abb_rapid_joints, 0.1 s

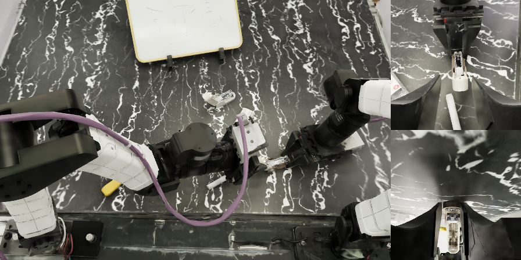R joints 2 90 41 -46 -16 74, 192 -219 11, -9 27 -96, -95 -32 0, 26. L joints -67 105 37 55 6 2, 166 -129 78, 28 -93 -23, -96 -28 -2, 42. Camera -108 7 707, 47 0 -88, 2 -100 1
T_ROB_R: MoveAbsJ [2.4,90.0,40.7,-45.7,-16.2,73.6], vmax, fine, tool0;
T_ROB_R: g_MoveTo 26.0;
T_ROB_L: MoveAbsJ [-67.1,105.0,37.1,54.8,6.1,2.3], vmax, fine, tool0;
T_ROB_L: g_MoveTo 41.9;

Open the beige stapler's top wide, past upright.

T_ROB_R: MoveAbsJ [2.4,90.0,41.0,-45.3,-14.8,73.3], vmax, fine, tool0;
T_ROB_R: g_MoveTo 0.0;
T_ROB_L: MoveAbsJ [-66.5,94.3,34.6,45.0,7.2,2.2], vmax, fine, tool0;
T_ROB_L: g_MoveTo 42.4;
